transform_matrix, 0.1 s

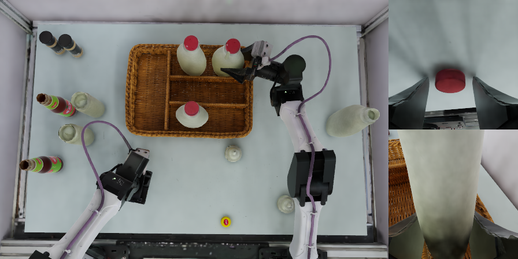R 608 -95 108, 29 96 0, 96 -29 1, 45. L 198 197 13, -2 0 -100, -20 -98 0, 54. Camera 302 1 1008, 11 0 -99, 1 -100 0
right matrix: -0.006 0.956 0.294 0.608 0.005 -0.294 0.956 -0.095 1.000 0.007 -0.003 0.108; gripper: 0.045
left matrix: 0.980 -0.199 -0.024 0.198 -0.199 -0.980 0.003 0.197 -0.024 0.002 -1.000 0.013; gripper: 0.054

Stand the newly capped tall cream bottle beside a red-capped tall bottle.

right matrix: -0.008 0.953 0.303 0.608 0.013 -0.303 0.953 -0.096 1.000 0.011 -0.010 0.109; gripper: 0.073
left gripper: 0.026
